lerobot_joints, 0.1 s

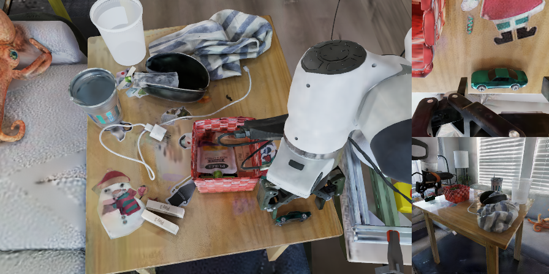R joints 13 -29 20 -157 35 130 -94, 294 252 33, -7 29 -95, -97 -23 0, 88. Camera 452 415 660, 3 -45 -89, -100 -5 -1
{"j1.pos": 13.3, "j2.pos": -28.8, "j3.pos": 19.9, "j4.pos": -156.9, "j5.pos": 34.9, "j6.pos": 130.1, "j7.pos": -94.3, "grip.pos": 100}

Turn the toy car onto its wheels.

{"j1.pos": 13.4, "j2.pos": -26.5, "j3.pos": 21.0, "j4.pos": -157.2, "j5.pos": 35.9, "j6.pos": 133.3, "j7.pos": -94.1, "grip.pos": 100}
